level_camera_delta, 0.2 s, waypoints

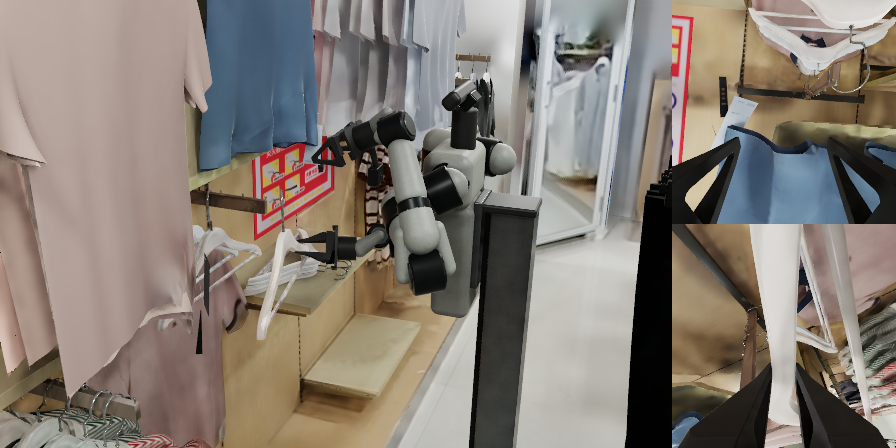R -86 650 1619, -100 -2 3, -3 88 -47, 23. L -24 408 1583, -82 43 37, -38 8 -92, 89. Camera 929, 0 34 94, 100 0 0

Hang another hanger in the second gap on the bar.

R483506501500503500477 L500500500500500500499
